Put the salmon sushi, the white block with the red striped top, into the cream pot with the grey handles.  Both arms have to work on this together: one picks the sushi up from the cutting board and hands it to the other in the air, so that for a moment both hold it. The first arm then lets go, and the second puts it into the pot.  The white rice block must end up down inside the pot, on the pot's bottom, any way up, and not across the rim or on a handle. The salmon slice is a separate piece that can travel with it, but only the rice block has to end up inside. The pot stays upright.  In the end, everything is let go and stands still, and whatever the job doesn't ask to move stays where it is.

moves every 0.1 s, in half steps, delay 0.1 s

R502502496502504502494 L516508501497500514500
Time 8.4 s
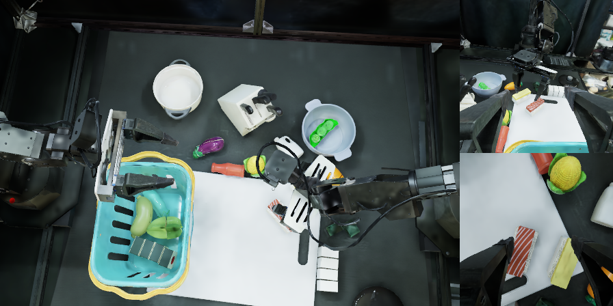C573 R530728299462591519552504585064 L479675303599510493495485401064

R503502490502508502494 L532516502494500530500
R507506482506512504500 L539512510490496539500
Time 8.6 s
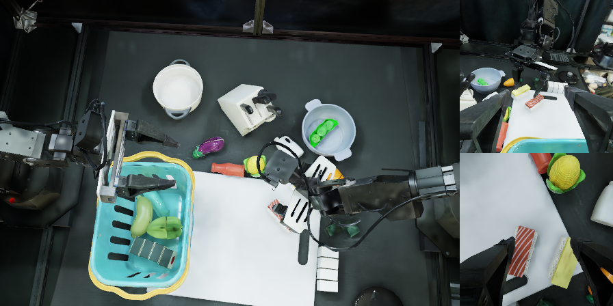C573 R531729299462590520554504584060 L480678302598516492495484401064

R509506475508516506500 L537510518492492541500
R510506473510516507500 L532506524492490539500
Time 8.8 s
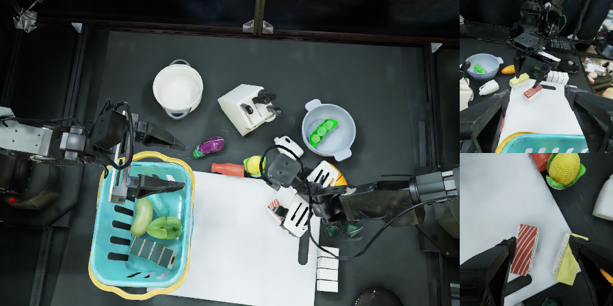C573 R531729297462590523559504581059 L483680302595529492498481402064

R510506473510516507500 L528504526490490539500
R511506475510516505500 L522502529490488539500
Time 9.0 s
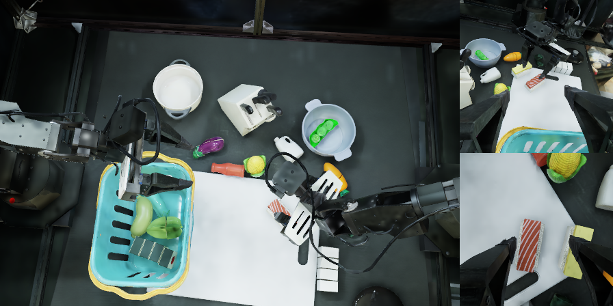C573 R532730294461588528563504577059 L486682303591541493502479402064

R511506477512516505500 L516500531490486539500
R513508477512516505500 L510498533492484539500
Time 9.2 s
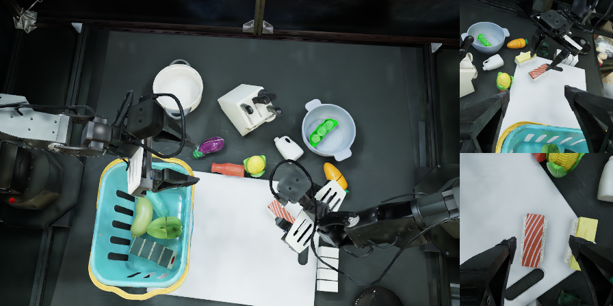C573 R533731292461587532568503574059 L487684305584553494508477403064

R511506475510518507500 L506494538492482539500
R509504483508512506500 L500494540494482536500
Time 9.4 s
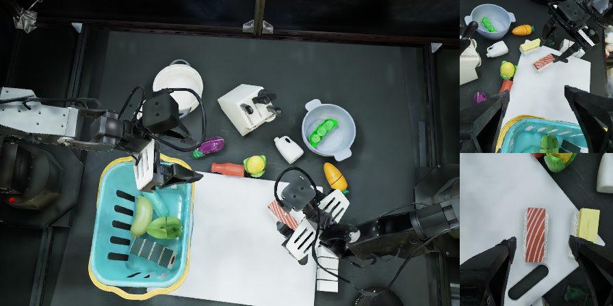C573 R534732289462585537572502570059 L488686307577564496515476404064

R504500492506508504500 L496490538496482530500
R500498498506504502500 L496486534497484522500
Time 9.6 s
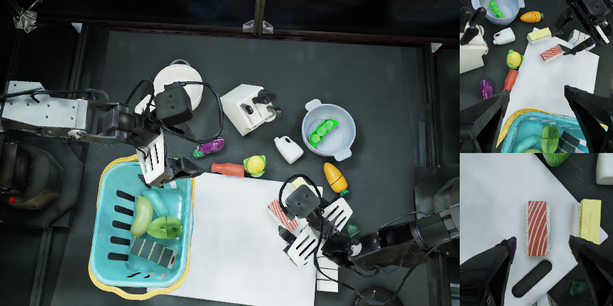C573 R535732287462584540574502567059 L487687309568573499523477405064

L496484528497486518500
R496494500 L496482528497486516500
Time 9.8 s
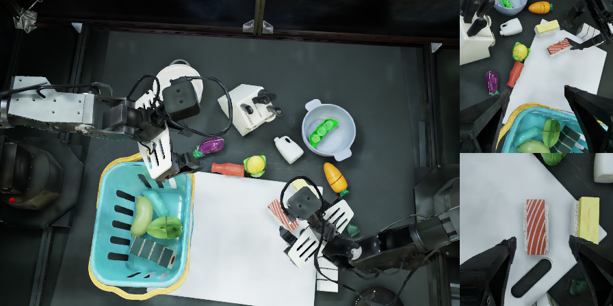C573 R536733287463583541575501566059 L486687311562579500528478406064

R494494502 L494482526497486514500
R494494502 L494482526499486514500
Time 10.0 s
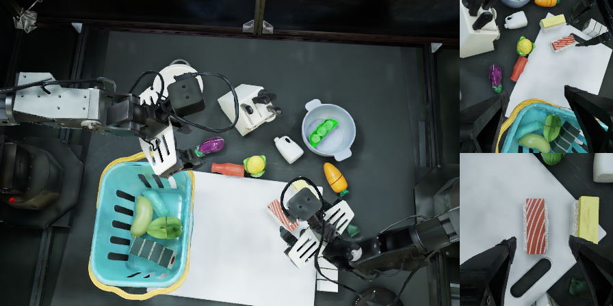C573 R536733287463583542575500566059 L486687313557582501532480407064

R494494502 L495482524499488510500
R496496500 L497482518498492504500
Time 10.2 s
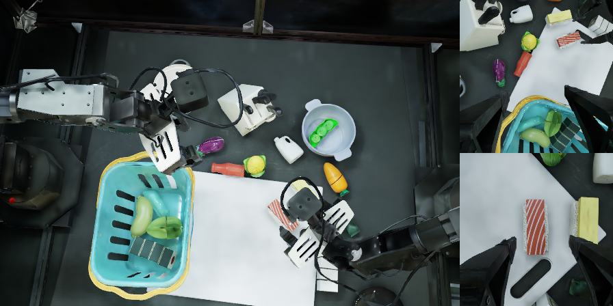C573 R536732287463583542575501566059 L485687314552585503536481409064

R496496500 L501482516500494498500
L501484512500496496500
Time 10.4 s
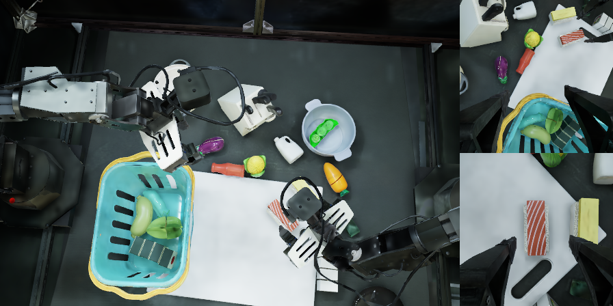C573 R535732287462583542575501566059 L484687315550587503537482409064

L503482512500496494500
L503482512500496494500
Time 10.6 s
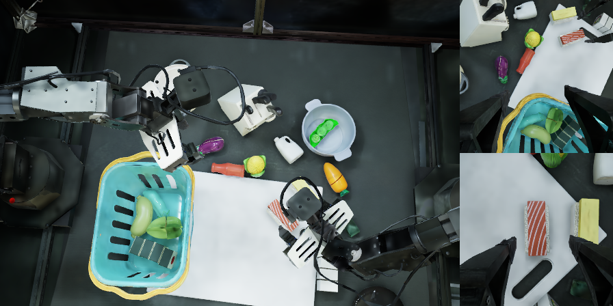C573 R535732287462582542575501566059 L484687315550587503537482409064

L503482510500496496500
L502484508
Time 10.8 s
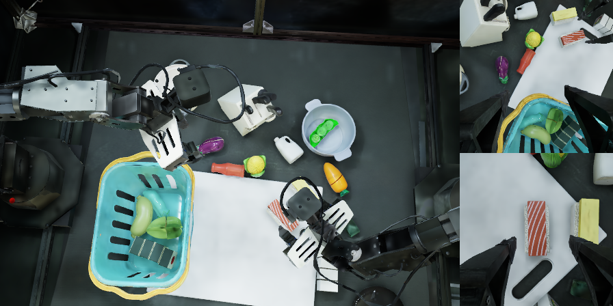C573 R535732287462582542575501566059 L484686315550587503538482409064

L500488504
L500492502
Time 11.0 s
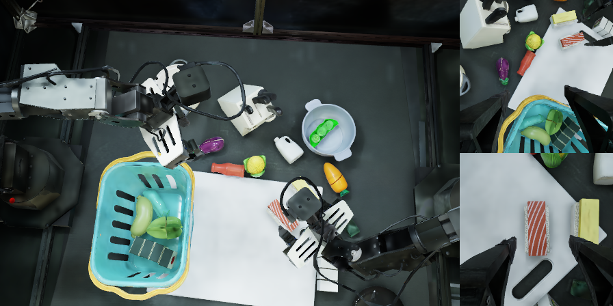C573 R535732287462582542575501566059 L485685316551586504538481410064

L500496502
hold
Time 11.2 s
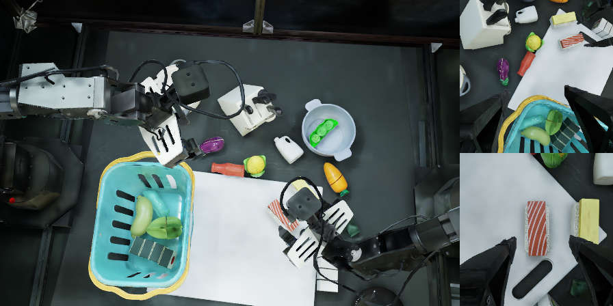C573 R535732287462582542575501566059 L485685316551586504538481410064

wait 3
R500508500 L504504498494486502500
R500516502 L508506498488472505500
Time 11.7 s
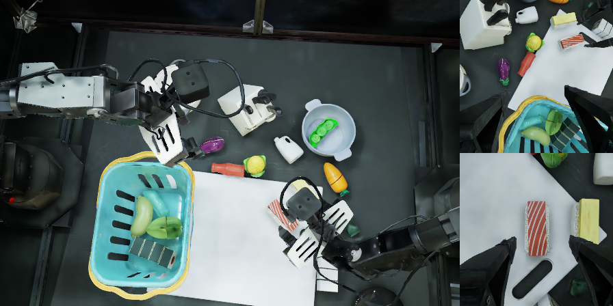C573 R535732287462582542575501566059 L485685316551586504540480411064

R500530500 L512510495485466509500
R502540500498502500500 L513514491485468511500
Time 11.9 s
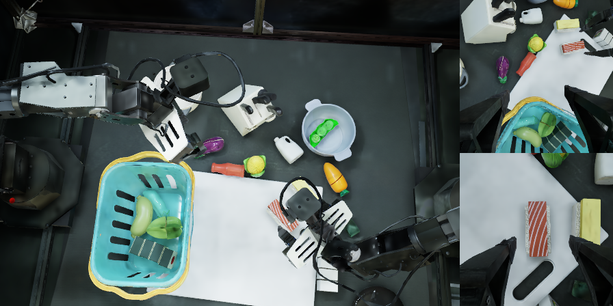C573 R535733287462582542575502566059 L485685317550587506550477417064

R504548502 L513516487485470513500
R506550502 L513514489485468511500
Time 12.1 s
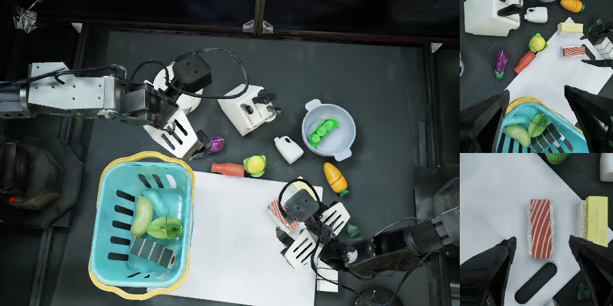C573 R534736286461582541576503565059 L486686316546588506561474425064

R508546504 L513514489485468511500
R508542506 L513514489485468511500
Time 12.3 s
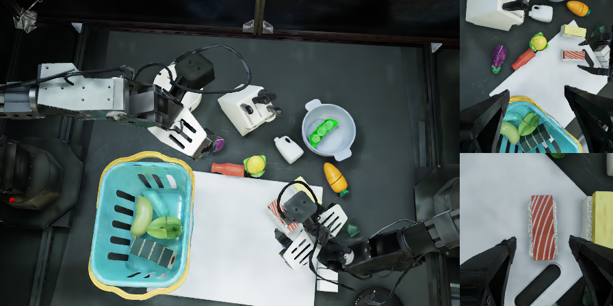C573 R534740286461582541576503565059 L487686316543590507570472434064

R508532506 L513516489485468511500
R508524506 L513514489483468511500
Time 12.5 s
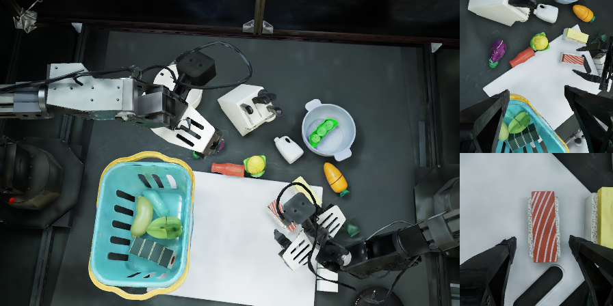C573 R534743286461582541576503565059 L488687315540591507578470444064

R508516506 L513514489483466511500
R508512506 L511514489483466513500
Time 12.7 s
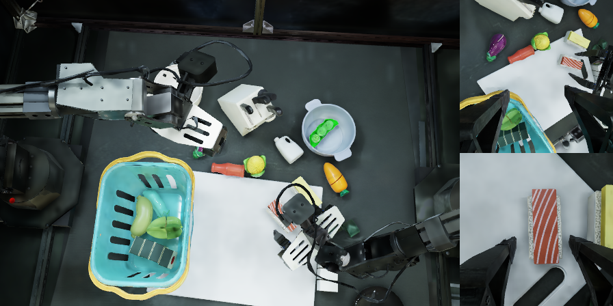C573 R534744286461582541575503566059 L489688315536593506584470455064

R508508504 L511516489483466513500
R508508504 L511514489483468511500
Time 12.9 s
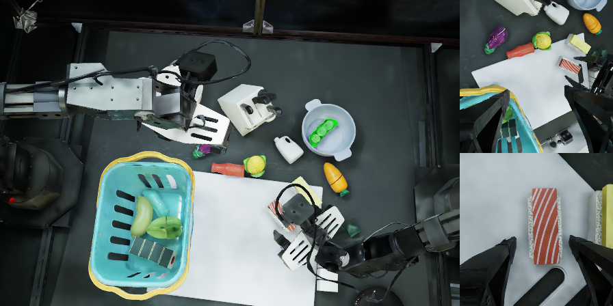C573 R534744286461582541575503566059 L490689314533594505590470468064

R506506504502500498491 L511514491483466511500
R506504504502500498491 L512514495483466511500
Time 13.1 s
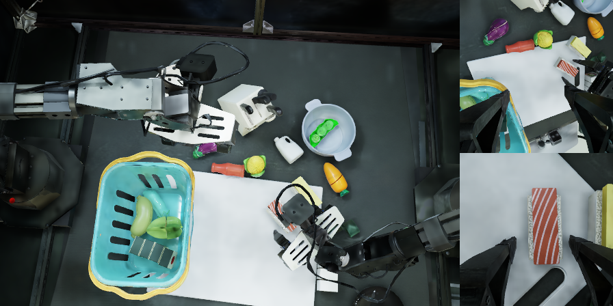C573 R534744286461582541575503566057 L491690312530595503594472479064

R506502504502500498482 L512514497483464511500
R506502502500500498482 L510512497483464511500
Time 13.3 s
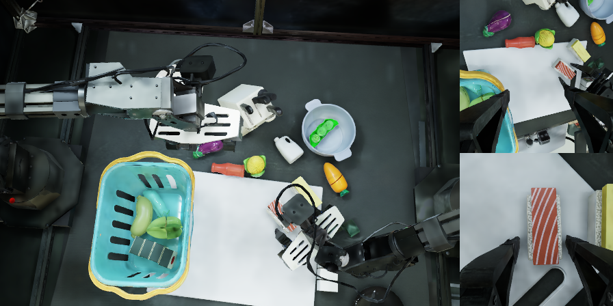C573 R534744286461582541575502566048 L492690312527596501596473492064

R506500502500500498482 L510512495483464511500
R504498502500500498482 L510512495483464511500
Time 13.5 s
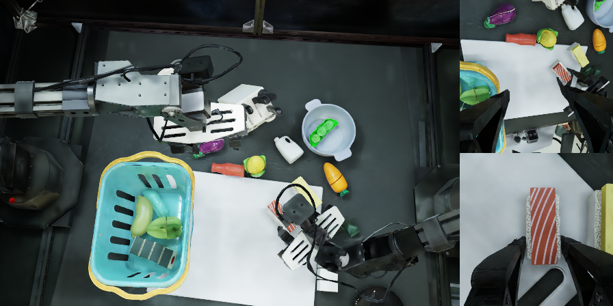C573 R534745286461582542576502565036 L493691311524597499597476505064

R500478504500500498482 L510514495483464511500
R498460506500500500491 L510512495483464511500
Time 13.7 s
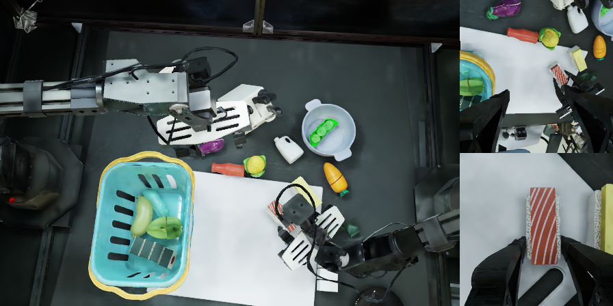C573 R534744287462583542575501566036 L494692310522598496596480518064

R483436511498502502491 L510512495483468511500
R469420516498502504491 L508510496485472511500
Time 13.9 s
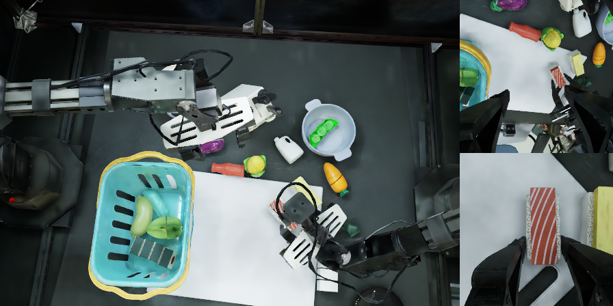C573 R535742287463583542575500566036 L496693310519598493594484530064

R463420518 L506510498489476509500
R459422521498504504490 L506508498488476507500
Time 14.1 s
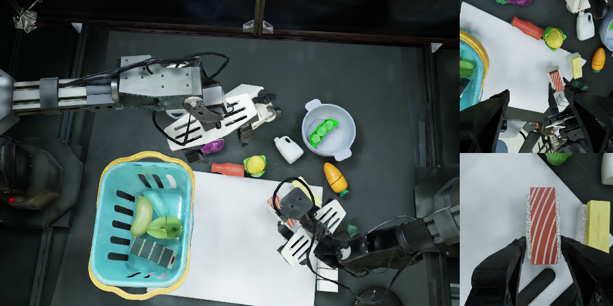C573 R533736289463583542575499566036 L497693309518598491591487539064

R453422523 L506510496486476507500
R453426525498502506490 L506510498487476509500
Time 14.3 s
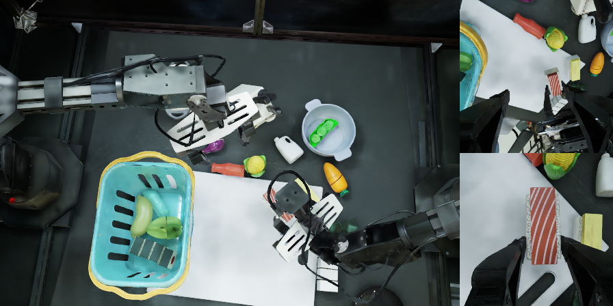C573 R530730291464583542575499566036 L497694309517598488588490546064

R452424527496502506490 L506510498489476509500
R448424527496500506490 L506508498489474509500
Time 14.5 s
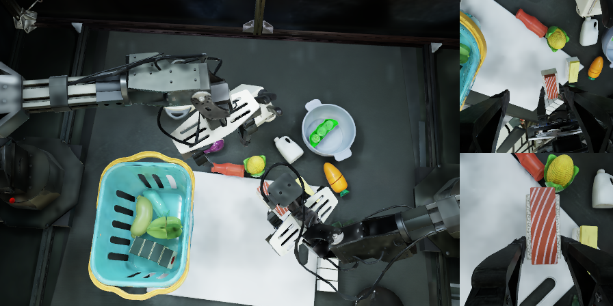C573 R526725293464583542575499566036 L498694309516598486584494553064

R450426527496502506490 L506508496488476507500
R451432525498502506490 L500506496492486504500
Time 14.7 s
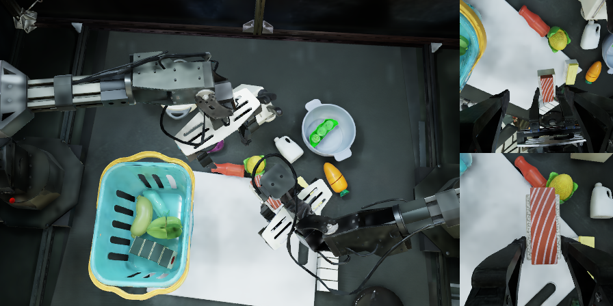C573 R523720295464583542575499566036 L499694308515598484580497560064

R455438521498500506490 L498504498496496504500
R461448516 L496504498
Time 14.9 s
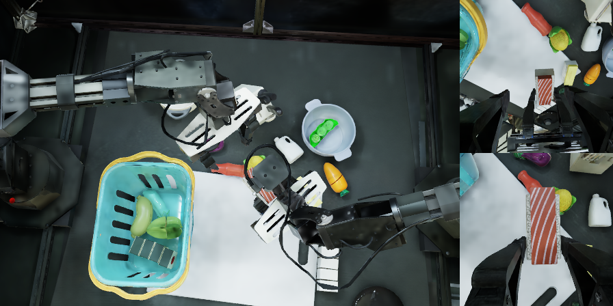C573 R519715298464583542575500566036 L500695308515597483578499563064

R467458514 L496504498
R471466512 L496504500
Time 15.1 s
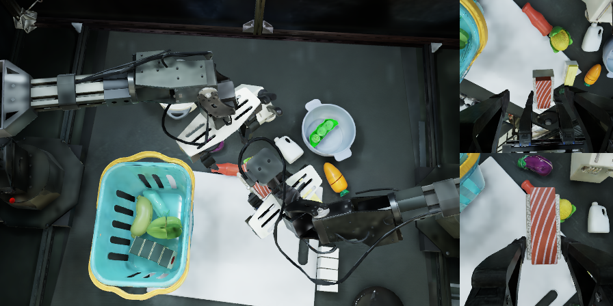C573 R517712299463583542575500566036 L500695308515597482578500563064

R475472510 L498504500
R480478505
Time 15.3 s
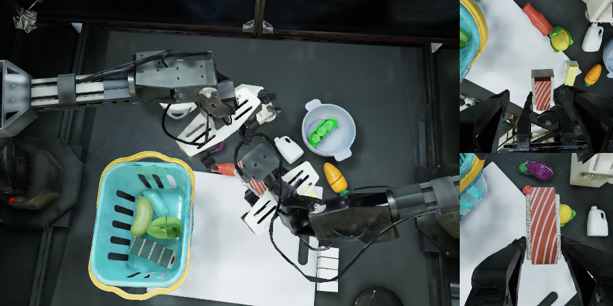C573 R515710300464583542575500566036 L500695308514597482578500563064

R482480507
R482478507
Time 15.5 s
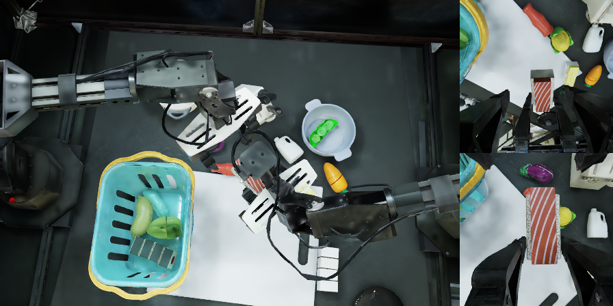C573 R514709300464583542575500566036 L500695308514597482577500563064

R480478507
R480478507
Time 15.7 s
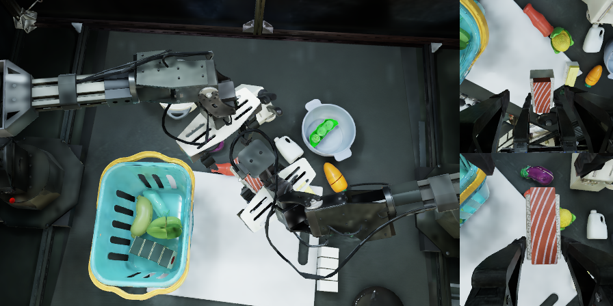C573 R514708301464583542575500566036 L499695308514597482577501563064

R482478507
R484482505
